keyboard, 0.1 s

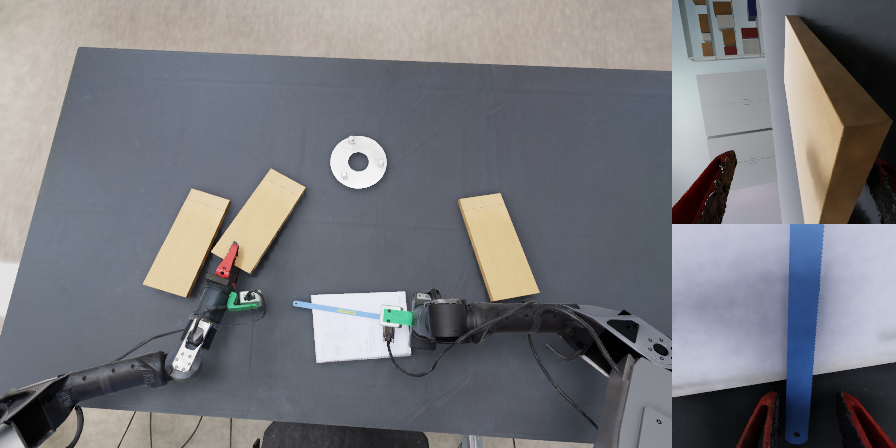R 166 856 -10, -6 100 1, 14 0 99, 32. L -228 808 126, 29 26 92, -12 96 -23, 67. Camera 872, -1 97 24, 100 1 0

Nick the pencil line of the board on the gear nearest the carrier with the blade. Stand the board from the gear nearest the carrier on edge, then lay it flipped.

R> x32 L> x43
